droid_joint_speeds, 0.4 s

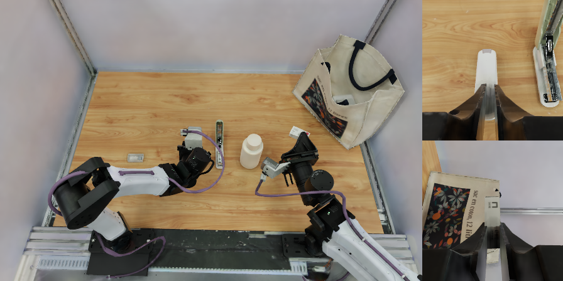R joints 33 27 10 17 20 -90, 269 -245 235, 97 22 -1, 1 0 100, 15. L joints -54 87 36 12 -44 -29, 291 88 85, 89 -3 -46, -4 -100 -1, 9. Camera -174 10 970, 50 2 -86, 2 -100 -1

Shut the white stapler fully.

[0.00, 0.00, 0.00, 0.00, 0.00, 0.00, 0.87, -0.04, 0.04, -0.05, 0.05, -0.02, -0.04, 0.91]
